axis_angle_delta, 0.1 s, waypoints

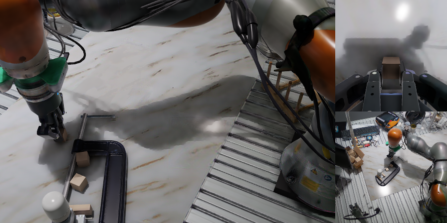R 633 183 24, 0 0 -100, 41 -91 0, 27. Camera 82 549 750, 34 -57 -75, -89 -46 -5

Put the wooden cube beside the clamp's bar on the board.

position: 0.0 0.1 2.3; rotation: -0.81 -0.58 -0.05 0.3; gripper: 0.0
